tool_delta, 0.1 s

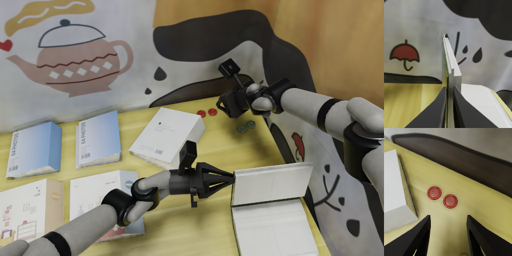R 93 701 653, -47 70 54, 76 0 66, 40. L 85 655 376, 100 -3 5, 5 -17 -98, 7. Camera 791, 0 78 62, 100 0 0

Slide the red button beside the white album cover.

R491500507500501500499 L498497498500501496495
